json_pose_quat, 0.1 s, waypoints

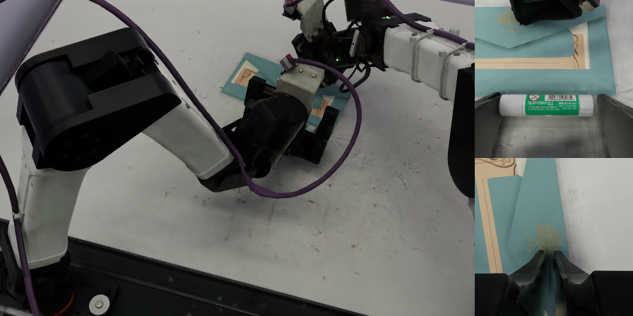R 484 23 26, 27 68 -68, 94 -35 3, 5. L 381 17 19, 90 -22 -38, -23 -97 1, 90. Camera -120 -10 702, 50 13 -86, 26 -97 0
{"right": {"position": [0.484, 0.023, 0.026], "rotation": [0.219, -0.750, -0.526, -0.337], "gripper": 0.005}, "left": {"position": [0.381, 0.017, 0.019], "rotation": [0.069, 0.824, -0.093, 0.554], "gripper": 0.090}}

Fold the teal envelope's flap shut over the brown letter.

{"right": {"position": [0.487, 0.029, 0.066], "rotation": [0.226, -0.726, -0.529, -0.376]}, "left": {"position": [0.380, 0.019, 0.013], "rotation": [0.066, 0.832, -0.096, 0.543]}}
